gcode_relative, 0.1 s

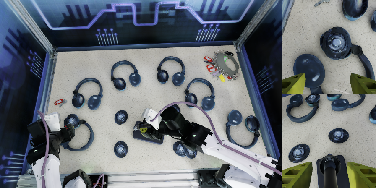R 225 27 160, 29 74 -60, 91 -41 -7, 43. L 225 402 108, 50 14 -86, 28 -96 1, 58. Camera 38 42 917, 40 0 -92, -4 -100 -1

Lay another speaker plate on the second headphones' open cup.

T1 G91 G1 X-0.3 Y-0.9 Z-0.6 A0.0 B0.0 C0.0 S44.3
T2 G91 G1 X-2.6 Y-11.1 Z-0.9 A-0.1 B0.4 C-1.5 S59.2
